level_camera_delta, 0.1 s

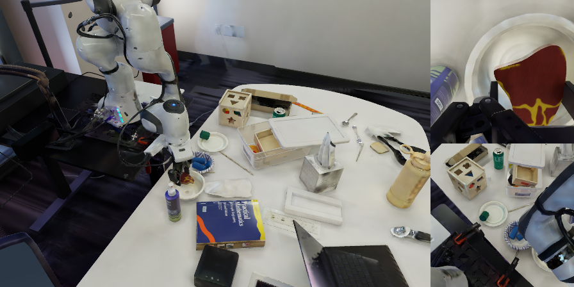R -129 885 814, 0 100 1, 45 -1 90, 62. Camera 984, 0 65 76, 100 0 0

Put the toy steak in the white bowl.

R502519502500501501461
